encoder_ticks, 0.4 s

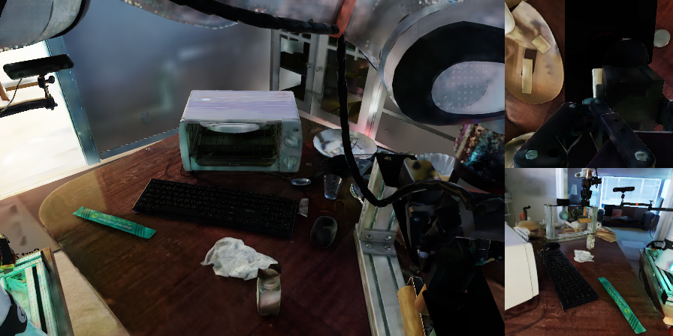R joints -19 24 -17 -87 9 111 -85, 576 -364 289, 0 1 -100, -73 68 0, 46. Camera 200 -473 655, 45 69 -57, 84 -54 0
1833,2324,1858,1055,2152,3315,1082,46

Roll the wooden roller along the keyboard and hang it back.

1833,2327,1857,1061,2150,3307,1081,6
